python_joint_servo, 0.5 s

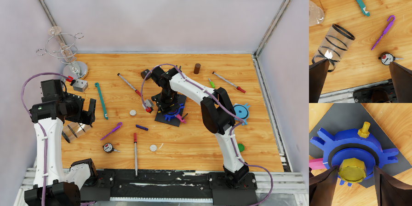R joints 39 127 106 -67 -7 -83, 346 -43 53, -7 12 -99, 85 53 1, 56. L joints 14 57 62 -63 16 25, 218 325 204, 55 -15 -82, -26 -97 1, 93. Camera -163 7 962, 50 3 -86, 2 -100 -2
right.servo_j([0.679, 2.220, 1.852, -1.168, -0.123, -1.457])
right.gripper.move(0.056)
left.servo_j([0.251, 0.996, 1.082, -1.105, 0.283, 0.440])
left.gripper.move(0.093)

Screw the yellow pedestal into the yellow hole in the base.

right.servo_j([0.680, 2.204, 1.839, -1.168, -0.129, -1.459])
